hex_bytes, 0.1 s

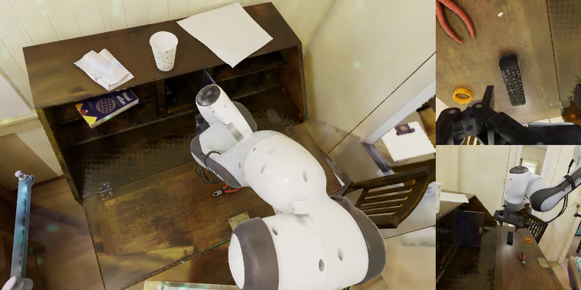R 190 875 480, 42 90 11, -11 -7 99, 88. Camera 1017, 11 88 47, 99 -13 0

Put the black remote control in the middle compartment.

7BA7A48887EA77C7B900D
